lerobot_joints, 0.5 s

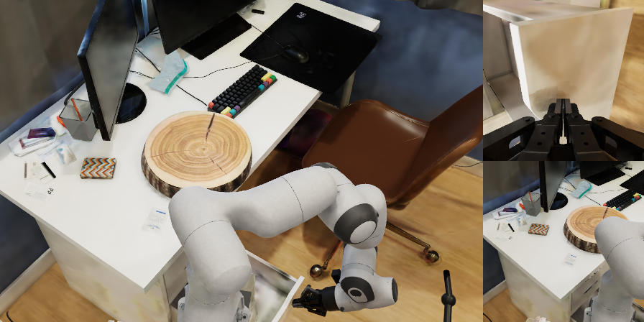R joints -53 86 -6 -91 40 120 -125, 214 -217 -284, 2 81 -59, -25 -57 -79, 1. Camera -575 -172 1304, 64 11 -76, 18 -98 0
{"j1.pos": -53.3, "j2.pos": 85.6, "j3.pos": -6.1, "j4.pos": -91.2, "j5.pos": 39.7, "j6.pos": 119.9, "j7.pos": -124.8, "grip.pos": 2}

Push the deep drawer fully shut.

{"j1.pos": -51.6, "j2.pos": 84.2, "j3.pos": -3.2, "j4.pos": -96.1, "j5.pos": 41.6, "j6.pos": 124.1, "j7.pos": -124.7, "grip.pos": 0}
